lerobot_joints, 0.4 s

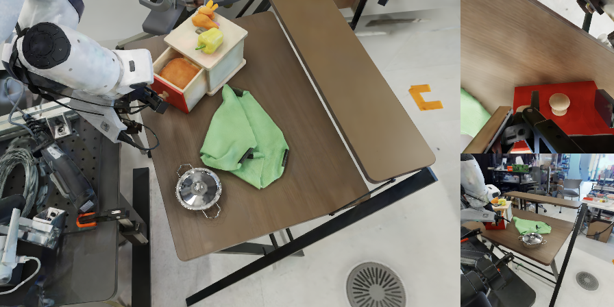R joints -38 39 51 -156 25 205 -70, 426 161 58, 29 34 -89, -73 68 2, 63. Camera 564 -344 749, 4 45 -89, 100 -7 1
{"j1.pos": -37.5, "j2.pos": 38.7, "j3.pos": 51.4, "j4.pos": -156.4, "j5.pos": 25.2, "j6.pos": 204.8, "j7.pos": -69.8, "grip.pos": 70}

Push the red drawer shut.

{"j1.pos": -23.6, "j2.pos": 40.6, "j3.pos": 46.0, "j4.pos": -145.7, "j5.pos": 30.9, "j6.pos": 202.9, "j7.pos": -69.3, "grip.pos": 70}
